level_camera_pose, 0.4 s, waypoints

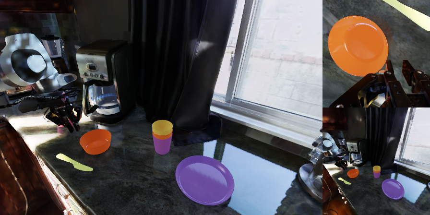R -337 391 550, 23 97 3, -97 23 -8, 22. Camera 480, 0 47 88, 100 -1 0
R416598387523597503403523492022

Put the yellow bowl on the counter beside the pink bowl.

R381595416521598502403521492022
